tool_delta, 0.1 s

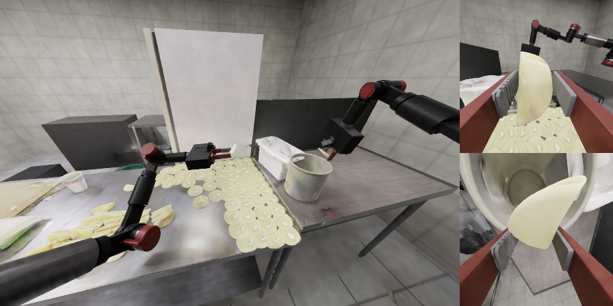R 471 319 534, 4 98 22, 0 -22 98, 39. L -8 269 468, 99 -11 -1, -1 0 -100, 39. Base. Camera 583, 0 50 87, 100 0 0

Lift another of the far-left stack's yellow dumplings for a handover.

R500500500500500500499 L500500500500500500497 B504494507
